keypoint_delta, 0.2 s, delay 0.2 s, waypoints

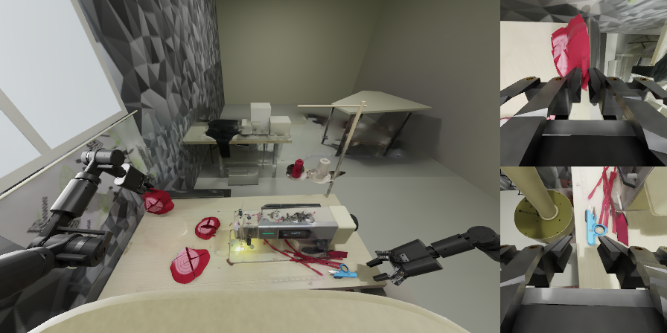R 498 748 283, -57 82 3, 5 0 100, 39. L -523 619 624, 3 89 46, 6 -46 89, 9. Base. Camera 844, 0 61 80, 100 0 0

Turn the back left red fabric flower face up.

R500500501499499495500499504 L499499501501504495501499503 B500500500
